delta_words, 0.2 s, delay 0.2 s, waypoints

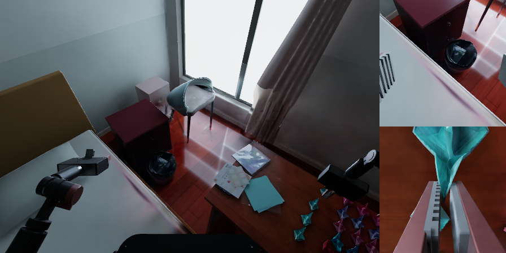R 630 821 345, -4 100 -4, 74 0 -67, 6. L -391 666 444, 1 66 75, 100 -2 1, 70. Base. Camera 881, 0 72 69, 100 0 0

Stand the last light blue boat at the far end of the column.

R left 4 down 5 away 4 tipaway 0 close 1 L right 0 tipaway 0 B500500500
